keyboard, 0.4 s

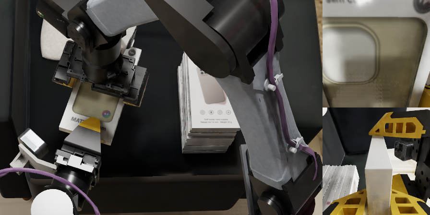R -12 1005 379, 29 0 96, 0 -100 0, 15. L 0 1004 445, 2 100 0, 96 -2 -27, 85. Camera 1229, 9 92 38, 100 -10 0

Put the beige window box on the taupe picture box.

R> r2 w1 i1 j1 z30 L> s1 x8
